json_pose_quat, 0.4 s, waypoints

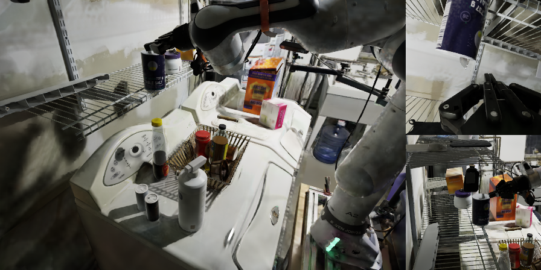R 720 45 479, 95 7 -30, -15 96 -25, 0. Camera 246 650 627, 34 -77 -54, -90 -43 5
{"arm": {"position": [0.720, 0.045, 0.479], "rotation": [0.588, -0.136, 0.795, -0.056], "gripper": 0.000}}

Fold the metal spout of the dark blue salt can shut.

{"arm": {"position": [0.734, 0.036, 0.484], "rotation": [0.541, -0.079, 0.837, -0.013]}}
